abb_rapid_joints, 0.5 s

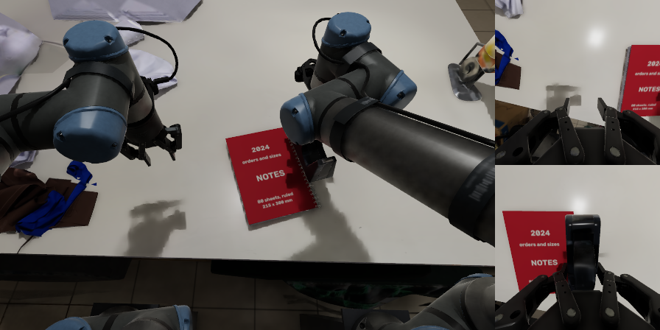R joints -59 -99 -109 -63 90 13, 507 -163 144, -1 -1 -100, 28 -96 0, 56. L joints -82 -79 -120 -73 90 -10, 391 220 195, -4 -1 -100, 28 -96 0, 53. Camera 87 4 744, 47 1 -88, 2 -100 0
T_ROB_R: MoveAbsJ [-59.4,-99.2,-108.9,-62.5,90.0,13.0], vmax, fine, tool0;
T_ROB_R: g_MoveTo 55.9;
T_ROB_L: MoveAbsJ [-82.4,-78.9,-120.1,-73.3,89.7,-9.5], vmax, fine, tool0;
T_ROB_L: g_MoveTo 53.4;

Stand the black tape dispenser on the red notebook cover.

T_ROB_R: MoveAbsJ [-47.3,-98.7,-109.9,-61.5,90.3,25.1], vmax, fine, tool0;
T_ROB_R: g_MoveTo 15.2;
T_ROB_L: g_MoveTo 54.2;
